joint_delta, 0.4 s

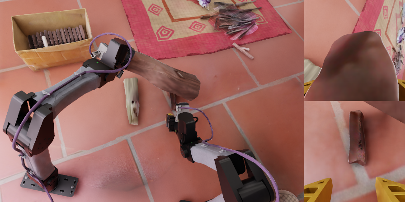R joints 28 101 34 30 11 8, 375 -134 45, 78 20 -59, 25 -97 0, 45. L joints -22 108 87 -20 -14 -84, 506 140 197, 78 -5 -63, 58 -33 74, 74. Camera 1 1 865, 45 -2 -89, 18 -98 11

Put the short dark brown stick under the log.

R525379458416530522501 L500500500500500500466
